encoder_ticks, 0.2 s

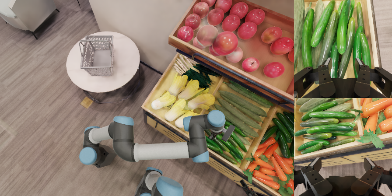R joints -254 -83 82 -74 -50 -68, 415 -640 384, 56 36 -74, -5 -88 -47, 85. L joints -234 -47 32 -98 -97 40, 589 -382 384, 12 -38 -92, -99 6 -16, 47. Camera 243 -92 1298, 30 20 -93, 56 -83 0
-842,1098,2983,1202,1478,1278,85,-609,1515,2415,932,940,2504,47

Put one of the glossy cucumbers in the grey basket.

-842,1098,2983,1202,1478,1278,85,-626,1611,2318,933,943,2498,47
